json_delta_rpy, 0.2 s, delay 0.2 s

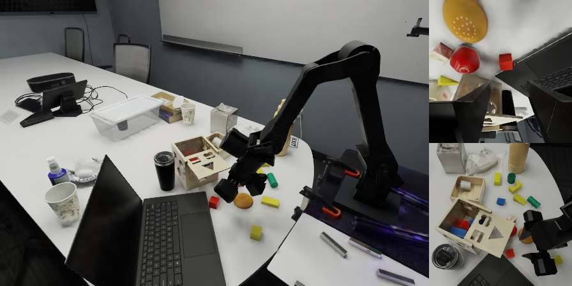R 365 155 106, 49 9 -87, -17 99 1, 50. Camera 58 607 618, 52 -67 -53, -78 -63 2

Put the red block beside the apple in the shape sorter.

{"arm": {"position": {"x": 0.7, "y": -0.8, "z": -0.6}}}
